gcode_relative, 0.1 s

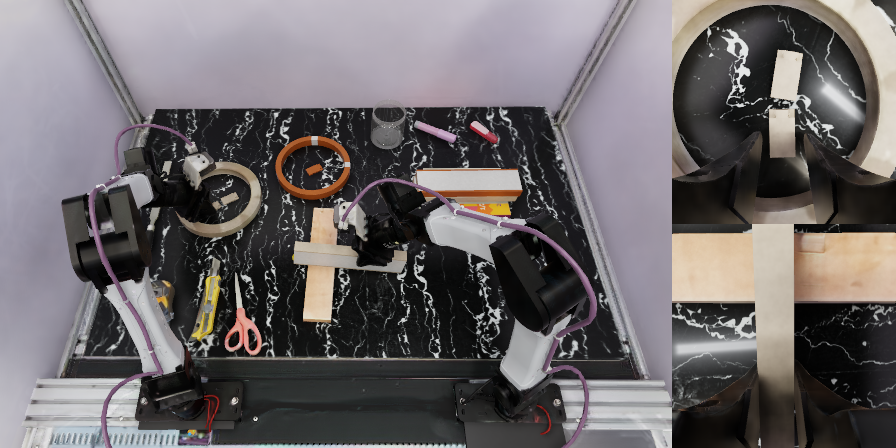R 292 -25 51, 2 71 -70, 100 -4 -1, 22. L 449 336 23, 48 -58 -66, -76 -65 2, 37. Camera -174 7 949, 52 2 -85, 1 -100 -2

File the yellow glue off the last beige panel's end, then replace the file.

T1 G91 G1 X0.0 Y0.0 Z0.0 A0.0 B0.0 C0.0 S0.0
T2 G91 G1 X-0.4 Y-0.1 Z6.4 A0.0 B0.0 C0.0 S36.5
